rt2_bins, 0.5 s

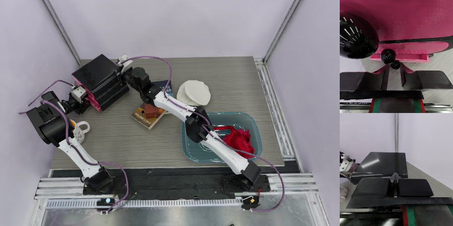R 500 282 200, 64 76 5, 76 -64 -1, 0. L 429 467 42, 75 -49 -45, -62 -75 -22, 30. Camera -182 17 951, 51 0 -86, -1 -100 -1

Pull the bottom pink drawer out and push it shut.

0 128 128 128 128 128 128 255 120 135 128 143 136 132 198
